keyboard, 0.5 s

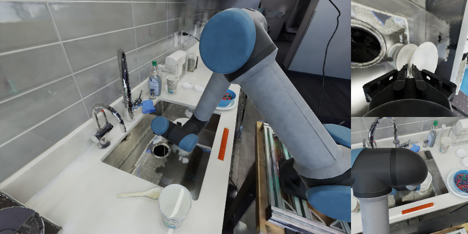R 46 621 647, 32 75 58, 36 -67 65, 13. Camera 698, 3 60 80, 100 -4 0

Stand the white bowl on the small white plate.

> f22 k4 j3
